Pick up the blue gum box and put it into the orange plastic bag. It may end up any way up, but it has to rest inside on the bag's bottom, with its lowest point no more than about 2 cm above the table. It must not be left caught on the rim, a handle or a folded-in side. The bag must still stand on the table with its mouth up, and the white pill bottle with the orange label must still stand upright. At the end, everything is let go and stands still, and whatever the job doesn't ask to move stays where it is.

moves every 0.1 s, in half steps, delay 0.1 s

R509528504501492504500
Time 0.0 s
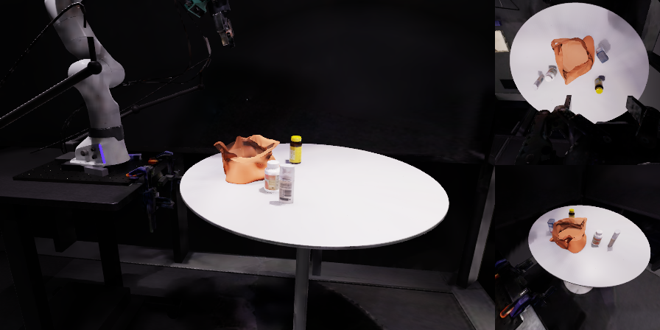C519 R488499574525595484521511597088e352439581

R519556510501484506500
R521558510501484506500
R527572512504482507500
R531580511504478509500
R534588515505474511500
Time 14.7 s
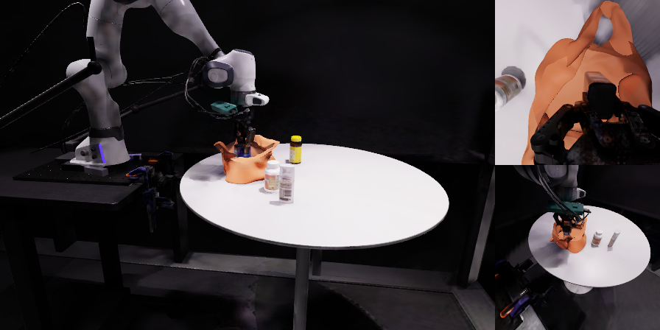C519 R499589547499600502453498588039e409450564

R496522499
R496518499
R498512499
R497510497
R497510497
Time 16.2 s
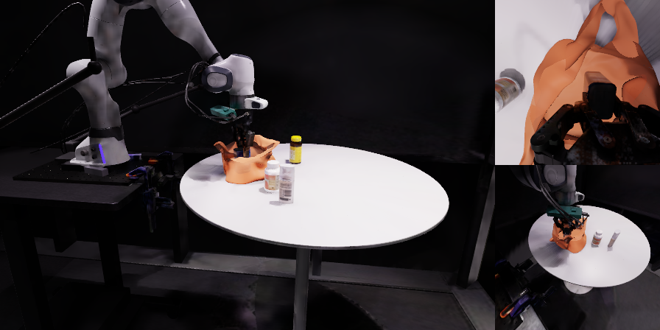C519 R499592547500600500454500589045e410451564

R500500500500500500511
R498500500
R498500500
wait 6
R500476500
R500454500
R500418500
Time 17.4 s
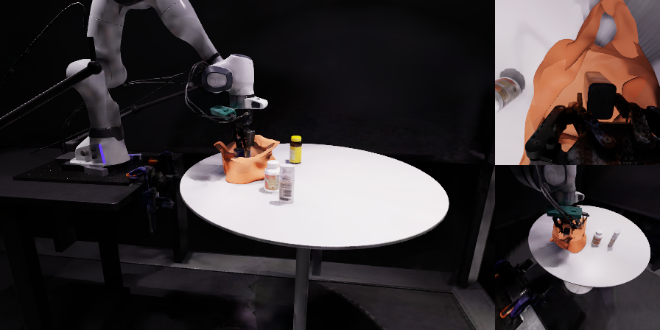C519 R499591547501600500454500589056e409451564

R496390501
R492370502
R492362502
R493370504503500503532
R495380505503500505532
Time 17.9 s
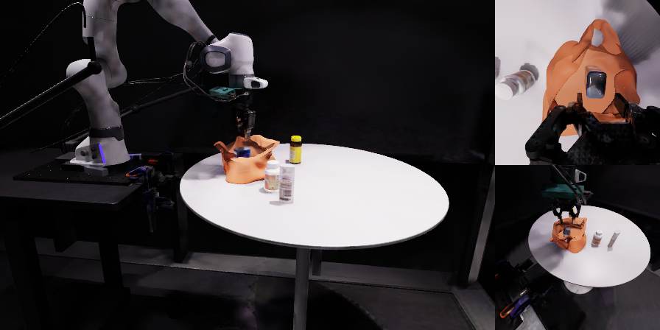C519 R499570546502600498454503589058e399445567

R495420505505500505529
R499456506505500505520
R499484506505500505510
R501500506507500504500
R501502506507498504500
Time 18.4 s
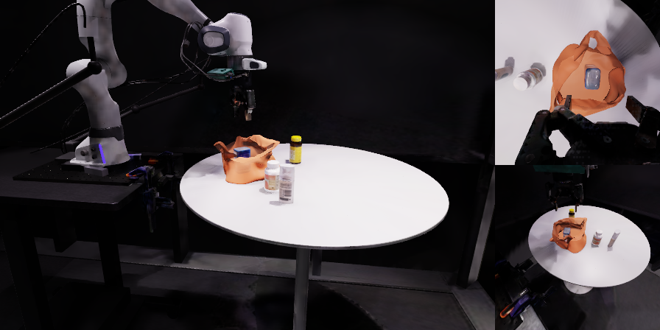C519 R498560546502600497454503589088e392442569

R503502505507498504500
R505500505505498505500
R507500504
R509500504
R507502503
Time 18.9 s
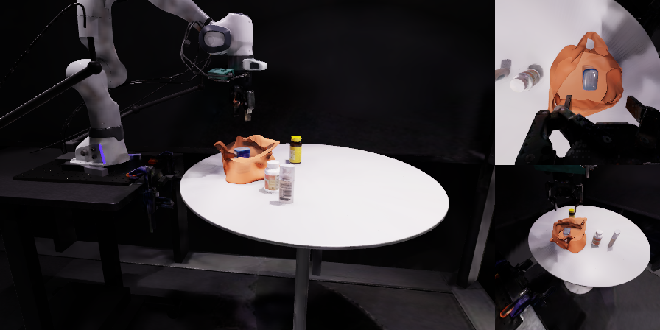C519 R498560547500600500454500589088e393442569

R504502501
hold
hold
hold
hold
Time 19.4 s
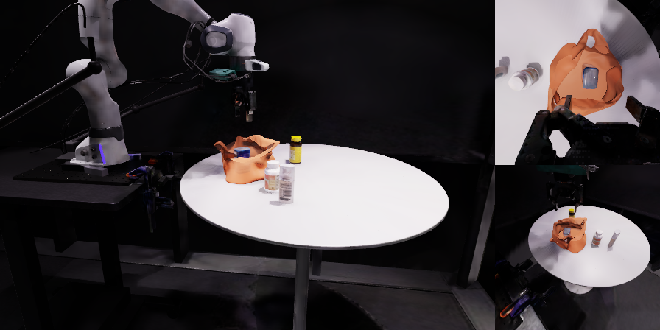C519 R499560547499600500453500588088e394443568

hold
hold
hold
hold
hold
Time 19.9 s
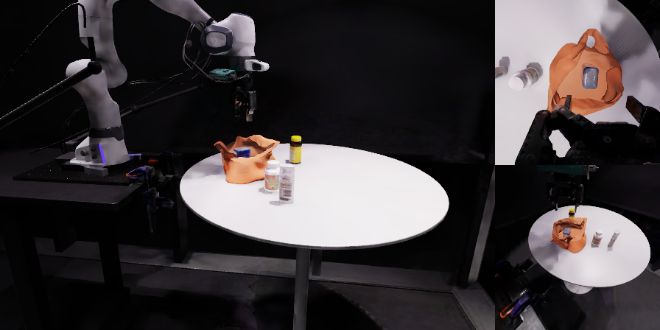C519 R499560547499600500453500588088e394443568

hold
hold
hold
hold
hold
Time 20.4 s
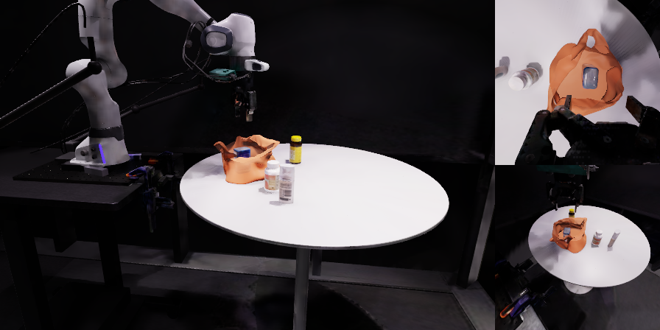C519 R499560547499600500453500588088e394443568

done
